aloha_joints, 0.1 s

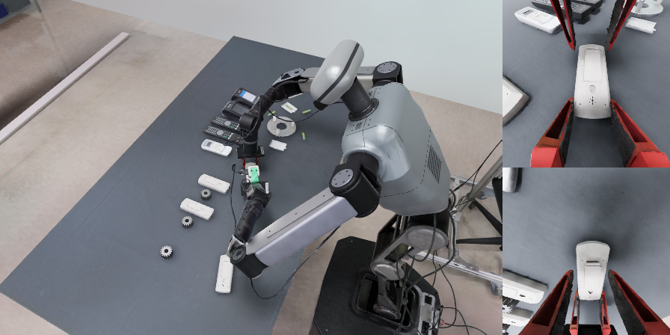R joints 21 165 -84 -20 -85 142, 412 -41 46, -2 4 -100, -86 -51 0, 44. L joints 1 144 -63 72 40 -38, 370 27 12, 38 -66 -65, -87 -49 0, 48. Camera 25 835 1167, 26 -59 -76, -91 -40 0
[0.023, 2.515, -1.098, 1.255, 0.695, -0.656, 0.49, 0.360, 2.887, -1.469, -0.349, -1.485, 2.486, 0.44]

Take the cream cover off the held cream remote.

[0.023, 2.515, -1.098, 1.255, 0.695, -0.656, 0.05, 0.359, 2.876, -1.438, -0.387, -1.522, 2.537, 0.45]
